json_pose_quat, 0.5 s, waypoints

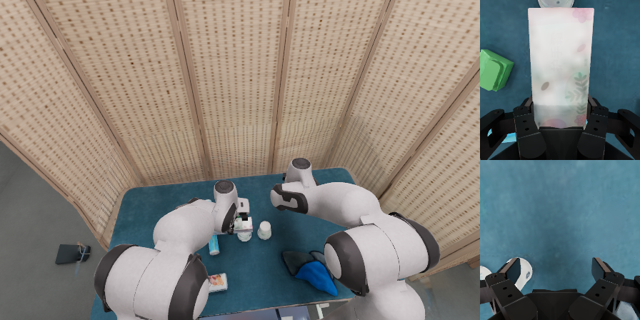R 516 -191 158, 4 1 -100, -18 -98 -2, 85. L 440 91 139, 2 -2 -100, -100 -1 -2, 54. Camera -45 49 1141, 66 -2 -75, -6 -100 -3
{"right": {"position": [0.516, -0.191, 0.158], "rotation": [0.006, -0.996, 0.092, -0.018], "gripper": 0.085}, "left": {"position": [0.440, 0.091, 0.139], "rotation": [0.003, -0.710, 0.704, -0.014], "gripper": 0.054}}

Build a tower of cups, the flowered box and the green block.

{"right": {"position": [0.552, -0.245, 0.152], "rotation": [0.001, -0.978, 0.209, 0.000]}, "left": {"position": [0.450, 0.011, 0.134], "rotation": [0.001, -0.717, 0.697, -0.001]}}
